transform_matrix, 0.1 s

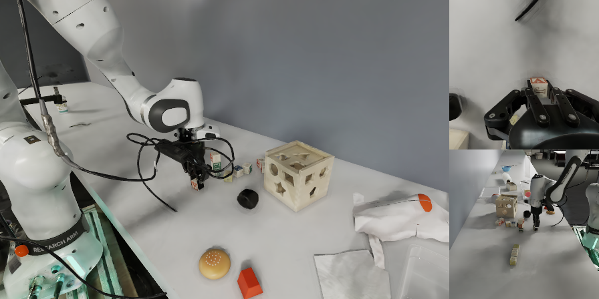R 384 -14 18, 0 -1 -100, -20 98 -1, 30. Camera 109 -574 460, 51 73 -46, 81 -59 -4
matrix: -0.980 -0.199 -0.001 0.384 -0.199 0.980 -0.009 -0.014 0.002 -0.009 -1.000 0.018; gripper: 0.030

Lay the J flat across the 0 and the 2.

matrix: -0.980 -0.198 0.000 0.385 -0.198 0.980 -0.009 -0.011 0.002 -0.009 -1.000 0.029; gripper: 0.000
